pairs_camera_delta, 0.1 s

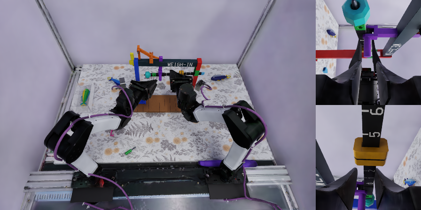R 75 -157 907, -3 -84 54, 3 54 84, 29. L -20 -105 865, 44 -74 51, 2 -56 -83, 25. Camera 899, 2 -57 -82

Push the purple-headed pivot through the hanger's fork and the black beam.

R: position x=+0 y=+3 z=+4 rotation rx=-0.7 ry=+1.0 rz=-0.6 | L: rotation rx=-0.1 ry=+0.0 rz=+0.1 grip=+1
